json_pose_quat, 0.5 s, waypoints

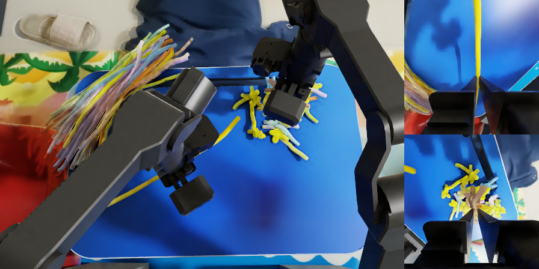R 400 -145 75, -7 1 -100, 90 -43 -7, 6. L 254 78 81, -2 0 -100, -84 -54 2, 2. Camera 130 9 708, 28 2 -96, 1 -100 -2
{"right": {"position": [0.400, -0.145, 0.075], "rotation": [0.024, -0.845, -0.533, 0.028], "gripper": 0.006}, "left": {"position": [0.254, 0.078, 0.081], "rotation": [0.004, 0.878, -0.479, -0.009], "gripper": 0.002}}

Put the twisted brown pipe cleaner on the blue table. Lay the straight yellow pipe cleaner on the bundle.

{"right": {"position": [0.315, -0.048, 0.085], "rotation": [0.021, -0.954, -0.298, 0.026], "gripper": 0.002}, "left": {"position": [0.375, 0.192, 0.085], "rotation": [0.012, 0.918, -0.396, 0.006], "gripper": 0.000}}
